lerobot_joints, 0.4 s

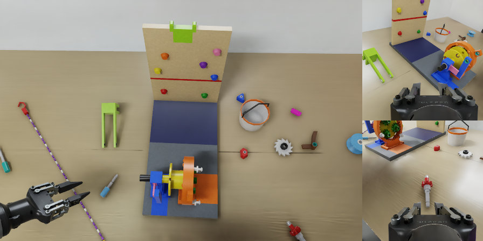R joints -25 -17 -86 108 50 46 -7, 177 -375 47, 62 53 -58, 63 -78 -4, 27. L joints 15 18 53 -123 -74 -2 28, 333 247 169, 48 -68 -56, -72 -67 20, 36. Camera 152 1 913, 45 0 -90, 0 -100 0
{"right_j1.pos": -24.9, "right_j2.pos": -17.3, "right_j3.pos": -86.2, "right_j4.pos": 108.0, "right_j5.pos": 49.6, "right_j6.pos": 46.3, "right_j7.pos": -7.5, "right_grip.pos": 26, "left_j1.pos": 14.7, "left_j2.pos": 17.9, "left_j3.pos": 52.7, "left_j4.pos": -123.0, "left_j5.pos": -73.6, "left_j6.pos": -1.7, "left_j7.pos": 28.5, "left_grip.pos": 35}

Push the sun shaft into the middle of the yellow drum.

{"right_j1.pos": -23.0, "right_j2.pos": -15.7, "right_j3.pos": -87.2, "right_j4.pos": 107.9, "right_j5.pos": 48.2, "right_j6.pos": 45.2, "right_j7.pos": -5.3, "right_grip.pos": 25, "left_j1.pos": 14.7, "left_j2.pos": 17.9, "left_j3.pos": 52.7, "left_j4.pos": -123.0, "left_j5.pos": -73.6, "left_j6.pos": -1.7, "left_j7.pos": 28.5, "left_grip.pos": 35}
